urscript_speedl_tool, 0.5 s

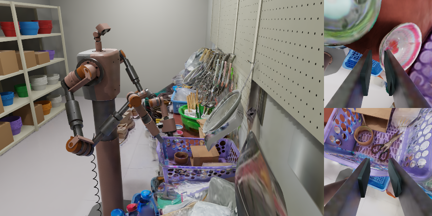R -9 605 1163, 48 87 14, 28 0 -96, 26. L 68 775 1455, 24 90 -35, 50 -43 -75, 16. Camera 819, 0 34 94, 100 0 0

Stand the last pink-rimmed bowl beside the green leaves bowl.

speedl(in_tool([0.000, 0.000, 0.000, 0.00, 0.00, 0.00]), a=5) # right
rq_move(170) # right
speedl(in_tool([-0.003, -0.004, -0.079, -0.01, 0.00, 0.01]), a=5) # left
rq_move(203) # left
